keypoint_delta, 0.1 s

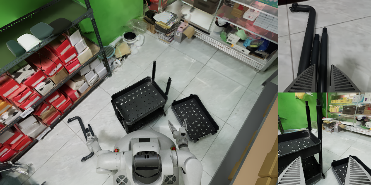R 274 1257 484, -1 38 93, 100 0 1, 119. L -535 1703 482, -26 85 45, 87 0 50, 37. Camera 1786, -2 85 52, 100 3 0

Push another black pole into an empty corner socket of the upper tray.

R500500500496500500505500500 L499499503504498503496499498
